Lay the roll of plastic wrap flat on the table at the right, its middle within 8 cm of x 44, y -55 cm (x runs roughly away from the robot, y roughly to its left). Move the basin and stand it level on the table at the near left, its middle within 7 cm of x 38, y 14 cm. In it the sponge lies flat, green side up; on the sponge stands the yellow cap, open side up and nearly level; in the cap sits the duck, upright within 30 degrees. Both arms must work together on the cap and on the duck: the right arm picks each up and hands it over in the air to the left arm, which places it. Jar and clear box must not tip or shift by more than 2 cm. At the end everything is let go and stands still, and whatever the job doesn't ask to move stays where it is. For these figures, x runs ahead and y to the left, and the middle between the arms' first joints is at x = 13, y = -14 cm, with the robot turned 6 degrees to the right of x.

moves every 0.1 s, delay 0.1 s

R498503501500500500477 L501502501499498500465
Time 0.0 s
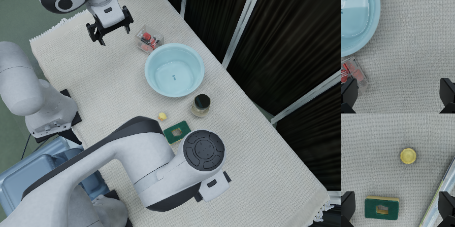C573 R518685266503600500414502448085e413602206 L454684374503600499414502448085e351602314

R496505501500501500477 L501504501498495500465
R494507502500502500480 L503508503494490500469
R494507503500501500489 L505511504492486500478
R491511504500502500500 L507513506491484500487
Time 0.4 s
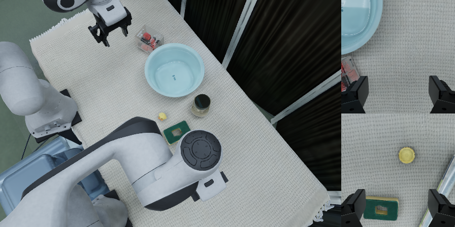C573 R516687266503600500414502450063e413602206 L455686375503600494421499439058e353601315

R489515505 L508513505492483499500
R486518505500503500500 L507513504491483499500
R486517505501504500500 L506514505491484499500
R486518505501503500500 L506514505491484500500
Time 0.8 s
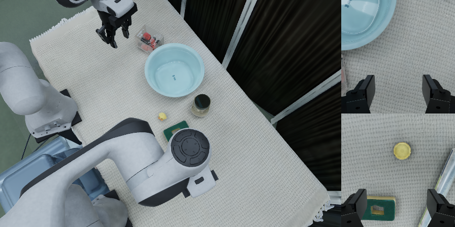C573 R512693268502600499412502453062e412603205 L457692377507598482439490422050e359598319

R485520506500503500500 L507513505491483500500
R484522506500504500500 L507512504491483500500
R484521507500504500500 L507513506491483499500
R484521506500504500500 L507514505491483499500
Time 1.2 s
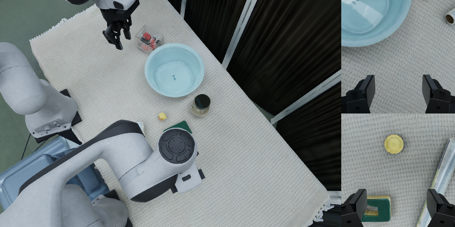C573 R505702270502600499409501458062e410603204 L460697379513595472461479411050e365596323

R483521506500504500500 L506514505491483499500
R483521506501504500500 L506514504492483500500
R484521506501504500500 L506514505492483500500
R484521506500503500500 L507514505491483499500
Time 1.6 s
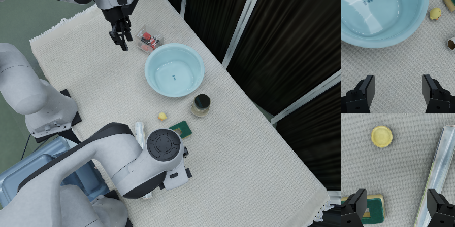C573 R499710272501600500407501463062e410604204 L462703381522591464485467407050e370595327

R484521507500503500500 L507514506491483499500
R484522507500504500500 L506514506491483499500
R484522507500504500500 L507513504491483499500
R483522506500504500500 L506514505491483499500
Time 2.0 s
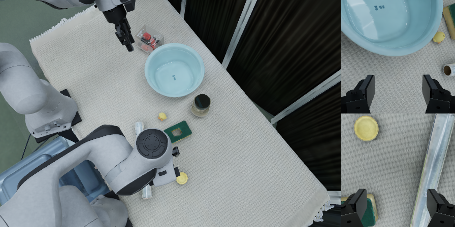C573 R492719274501600500405501468062e410604205 L464709383533585459508454411050e375594331

R484522507501504500500 L506514505492483500500
R485522506500504500500 L507514505492483500500
R485524505500504499500e429539566 L507514505491483499500
R480526506500504500500e440541553 L506514505491483499500
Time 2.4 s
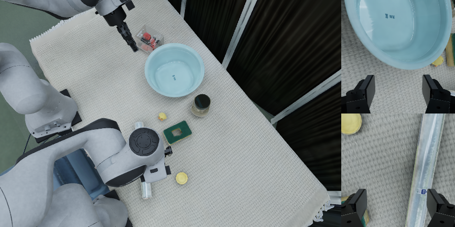C573 R486727276500600500404500473062e402606216 L467714385544580459530443423050e379594335

R479528507500504500500e454537539 L506514506492483500500
R482527506500504500500e471527526 L507514505492483500500
R486520506501503500500 L507514505492484499500
R492510505 L504510503495491499500
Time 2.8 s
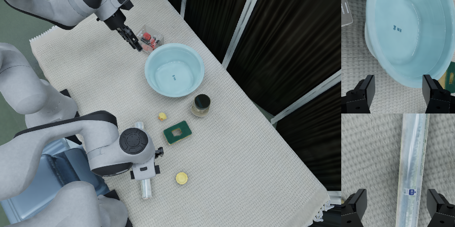C573 R479736278501600499402500478062e386618230 L469719387553575461546435439050e383594339

R494509503500502500500e502498503 L504507503496492499500
R493510503e508492502 L505506504494489500500
R491511504500502501500 L504510504495489500500
R495506502 L503507501498495500500
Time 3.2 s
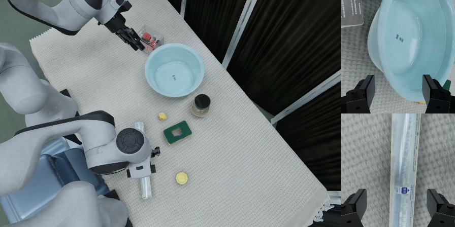C573 R476740279500600500402500481062e385619231 L470722388560571464554430453050e386595341

R497503501 L504504502498494500500
R497503502 L503505503496492500500
R496505502e497504503 L502509503496492500500
R497504502e496505503 L502508502497494500500
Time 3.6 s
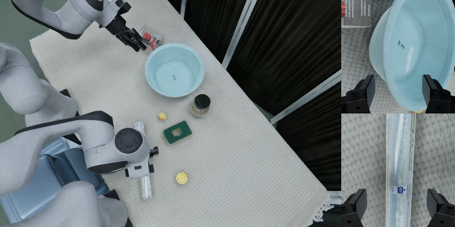C573 R474742280500600500402500482062e386619232 L471725389564569467559428464050e388595343

R497504501 L503505502498495499500
R496505502500501500500 L503503502498495499500
R496505502 L501504501498496500500
R498503501 L500503501
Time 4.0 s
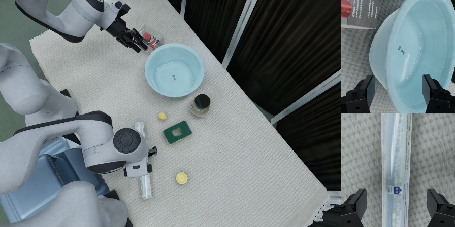C573 R473744280500600500401500483062e385620232 L472727390567567469561426471050e390595344

hold
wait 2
R500506501 L503505499
R501511501 L506509498
R502516501500501500500 L510517496
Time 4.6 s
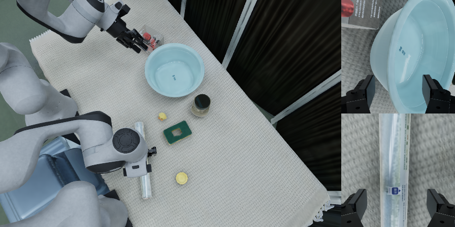C573 R473745281500600500401500483062e385619233 L472728390567567470561426472050e390595345

R502515502 L512519495
R501513501 L511516496
R500510501 L509511497
R500509501 L507508498
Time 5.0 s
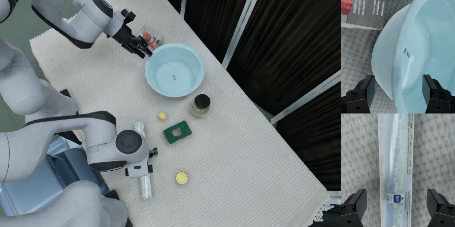C573 R474751281500600500401500484062e391616242 L477735388567568470562426472050e399598349

R500509501 L506508497
R500507501e500504511 L506507498
R500506501e498505509 L506505499
R500504501 L503504499
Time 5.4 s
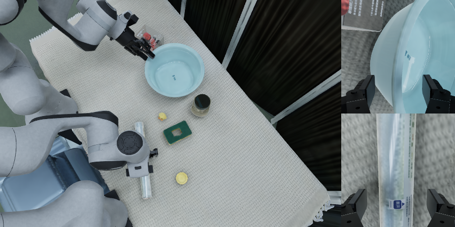C573 R474754281500600500401500485062e392616246 L479738387567567470562426472050e402599350

R500505500 L503504498
R501506500 L504504499
R500507500 L504504499
R500504501500500500460 L503503499500500500460
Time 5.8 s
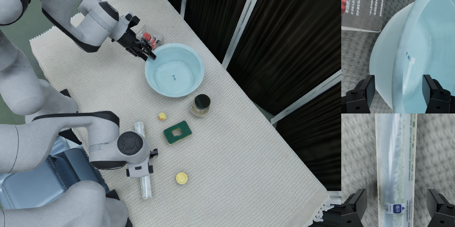C573 R474756281500600500401500484062e392617249 L481739386567567470562426472050e404599351

R500501501500500500460 L501501500500500500460
R500500501500500500460 L500500500500500500460
R499500500500500500460 L500500500500500500463
R499500500500500500460 L500500500500500500472
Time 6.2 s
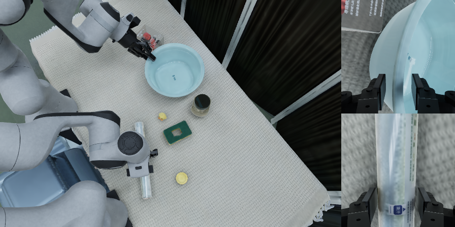C573 R474757281500600500401500485039e392618250 L481740386567568470562426472024e405600351

R499500500500500500464 L500500500500500500481
R499500500500500500464 L500500499500500500485
R499500500500500500464 L500500499500500500485
R500489500500501501490 L500493500500500500485
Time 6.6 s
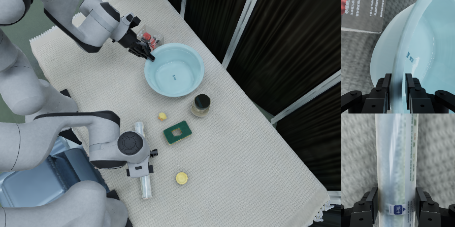C573 R474757281500600500401500485036e392617249 L481740386567568470562426472014e404600351

R501479500500503501490 L500486500
R512469493500507500490 L493471500
R523467485500510499490 L485463500
R531478481500509500490 L475471500
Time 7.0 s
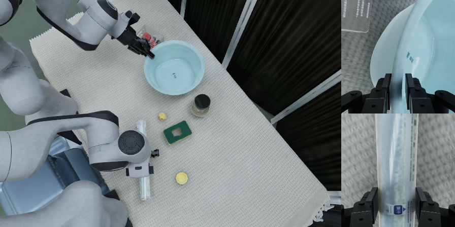C573 R477748279500600500400500492036e391616243 L480733387567568470562426472014e399598348

R531492482500507501490 L471484500
R532500483500507501490 L470493499
R523499490500504500490 L481492500
R522499490500504500490 L478493500
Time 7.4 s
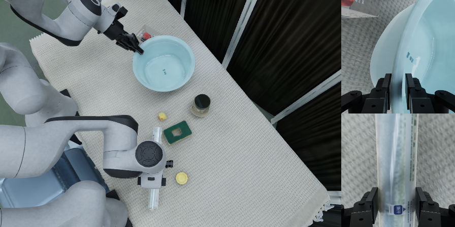C573 R489745272500600500400500504036e395616250 L469726387567568470562427472014e386595341

R525499487499506500490 L470498499
R533500481500507500490e530497534 L461499501
R525500489501504501490e524498526 L474496500
R523500490500504500490 L477497499
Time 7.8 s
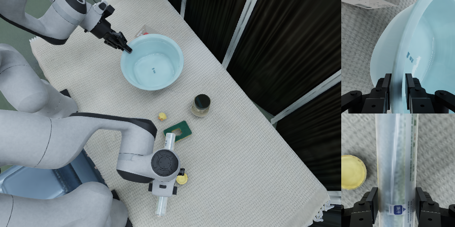C573 R500744266500600500401500513036e404614259 L457725388567568470562426473014e378594337

R524500487499505500490 L472499499
R533500482499507500490 L461499501
R525500487501504501490 L473497500
R523500489500504500490 L477498499
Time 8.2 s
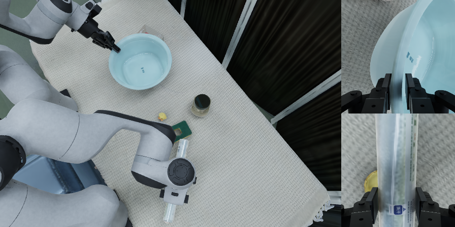C573 R510745260499600500402499521036e415613267 L445725388567568471562426473014e372594333

R525500486499506499490 L472499500
R532500482499506500490 L461498501
R525500487501504501490 L473497499
R524500488500504500490 L477498499
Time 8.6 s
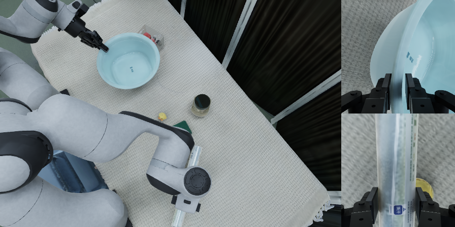C573 R520745254500600500404500529036e428612272 L432725389567568471562426473014e368595329

R524501486499506500490e526505511 L472500499
R532500482499507500490 L462499501
R525499485500504501490 L474498499
R523500487500504500490 L481504499
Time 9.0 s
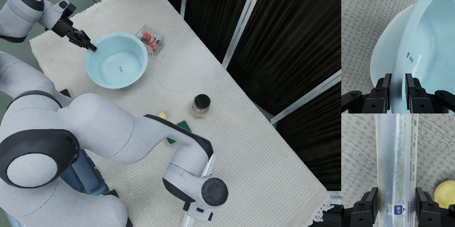C573 R531745248500600500407500537036e441612275 L420725389567568471562426473014e367595327

R524502487499506500490 L480511499
R532502482499507500490 L472514501
R524501485500504501490 L481508500
R514509492500504501490 L491509500
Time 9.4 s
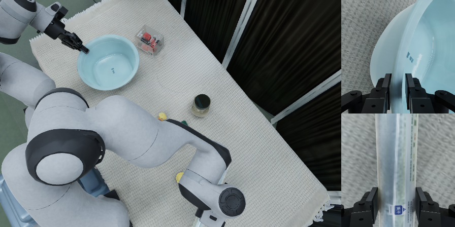C573 R542745242500600500410500544036e452614277 L412729389567568470562427472014e368595330

R509516495499505500490 L495514500
R511518493499505500490 L494518500e515499528
R511513492500504500490 L496513501
R509509495 L498508501
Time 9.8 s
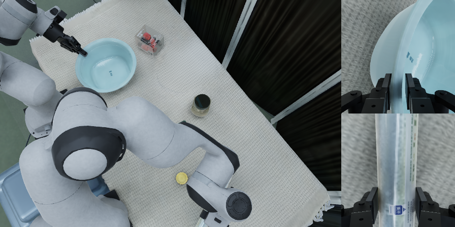C573 R546750240500600500414500551036e460617278 L409735389567568470562427472014e371595338

R504505497 L499504501
R502506498499501500490 L500504501
R501506499 L500504501
R501508498 L500505500
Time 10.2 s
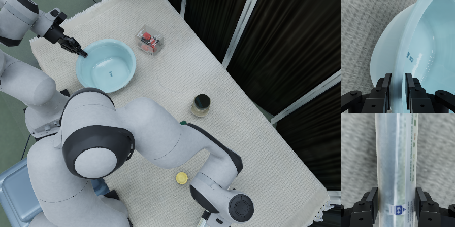C573 R547753239500600500415500552036e463619279 L408737389567568470562426472014e374595342

R502508498 L500505500
R502508497500501500490 L501504501
R502506498 L501503501
R501503498 L500502500
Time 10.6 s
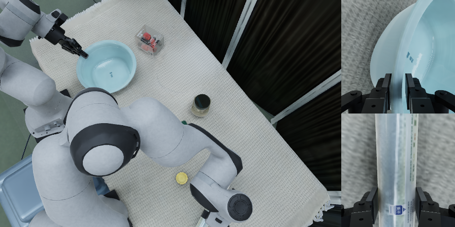C573 R547756239500600500415499553036e465621280 L408739389567568470562426472014e375595345

R501501498
R501500498
R501500498
R501500498
R501500498
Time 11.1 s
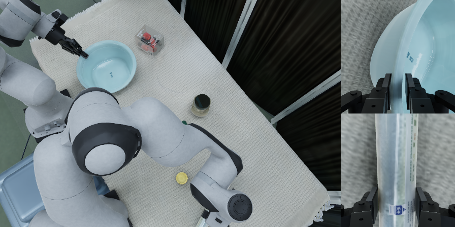C573 R547756239500600500415500553036e466621280 L408740389567568470562426472014e375595345

hold
hold
hold
hold
R500500500500500500526 L500500500500500500535
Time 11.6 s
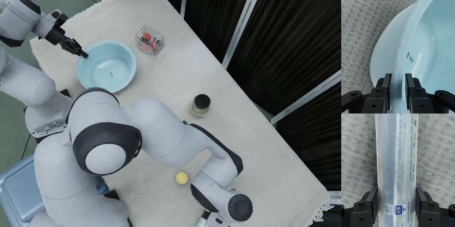C573 R548756239500600500415500553036e466622280 L408740389567568470562426472014e375595345

R500500500500500500526 L500500500500500500535
R500493500500500500526 L495495502500501500535
R499485500500501500519 L490490505500501500526
R498475501501503502511 L486482506501501501518
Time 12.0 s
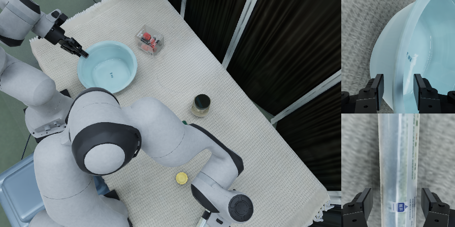C573 R548755238500600500415500553055e465621280 L407739389567568469561426472036e374595344

R497470502501506504500 L485479504501502502509
R498473500502510508500 L488478500502503504500
R497480500503513510500 L490479499502504505500
R497487500503515512500 L505485490503505506500
